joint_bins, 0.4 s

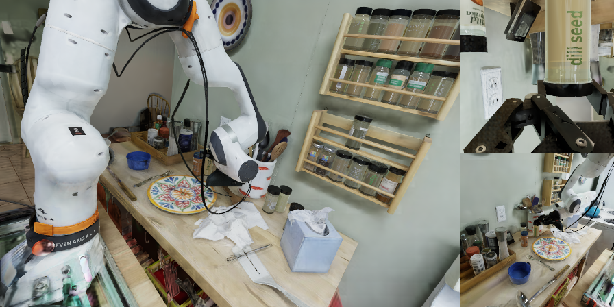R joints 4 12 -14 -140 95 105 -151, 518 135 159, 36 90 -26, -92 38 4, 50. Camera -77 -514 521, 69 62 -37, 71 -68 18

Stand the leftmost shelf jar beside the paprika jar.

132 141 132 137 139 131 124 29
